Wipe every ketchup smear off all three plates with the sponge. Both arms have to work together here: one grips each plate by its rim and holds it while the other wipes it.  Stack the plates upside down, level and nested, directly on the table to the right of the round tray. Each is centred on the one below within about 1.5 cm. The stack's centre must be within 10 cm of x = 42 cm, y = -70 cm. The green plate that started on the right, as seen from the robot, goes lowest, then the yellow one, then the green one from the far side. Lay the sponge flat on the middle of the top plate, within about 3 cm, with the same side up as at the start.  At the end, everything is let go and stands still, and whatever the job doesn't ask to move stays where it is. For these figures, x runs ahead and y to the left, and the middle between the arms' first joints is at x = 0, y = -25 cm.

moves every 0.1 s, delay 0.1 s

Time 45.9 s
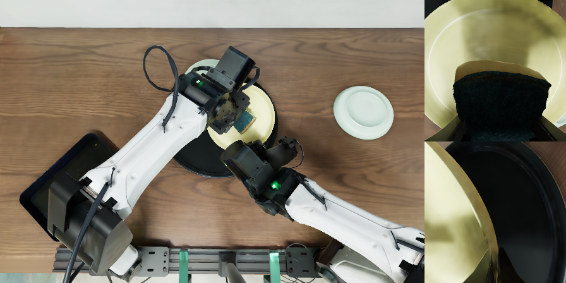C570 R522674306507572569551557435004 L507654321528591532561457567040

R527477515499490478497 L456500494
R529474516499489477497 L457504492498500502490
R530472516499488476497 L458507490497500501490
R531471516499488475497 L459507488496498500490
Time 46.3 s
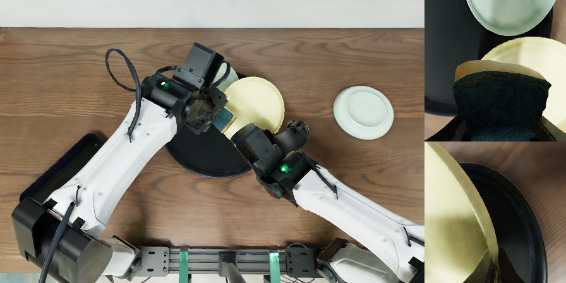C570 R532670310518573565567540437004 L494650320528590534558456568040

R531470515499488475497 L460506487495496499490
R531470515499488475497 L462506485494493498490
R532469515500488475497 L462506484493491496490
R532469515499488474497 L463507482492488495490
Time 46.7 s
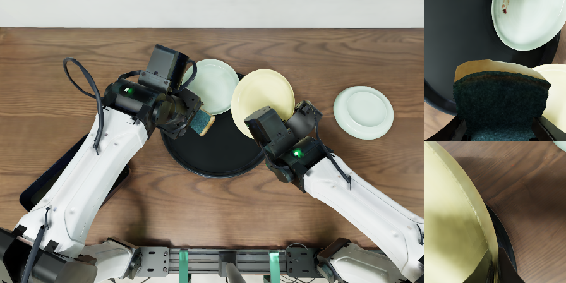C570 R542664316528570565580520444004 L481648316527590534552457574040

R533469514499489473497 L463507482491486495490
R533470514498489473497 L465506481491485494490
R534471513498489473497 L464506481491484493490
R533471515499489474497 L477508486492489495490
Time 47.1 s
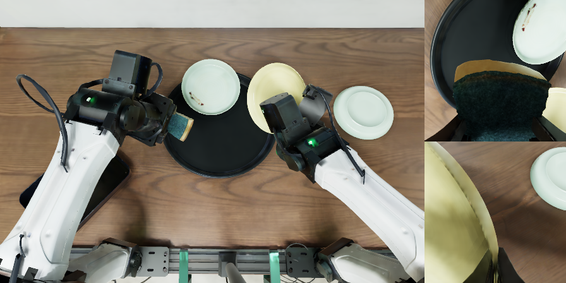C570 R552658321539565566588496453004 L468646311526591533537459583040

R533470514499489474497 L490510492494494497490
R534473513498489473497 L499512496495498498490
R535477511496489472497 L499513496495499498490
R535483509494489471497 L499513496495499499490
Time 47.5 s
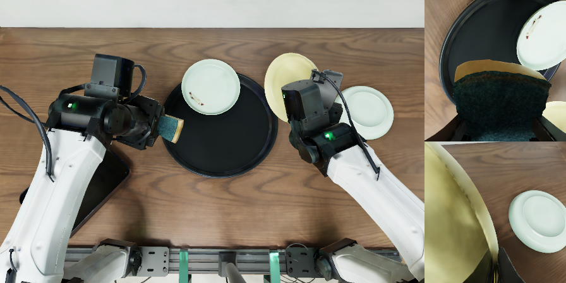C570 R563650328546554571589475461004 L465645310527590533530459586040

R535490506492489471497 L498513496495499499490
R535495505491489471497 L498510498496499500490
R535497505490489471497 L499508499
R534499505490489471497 L499506500
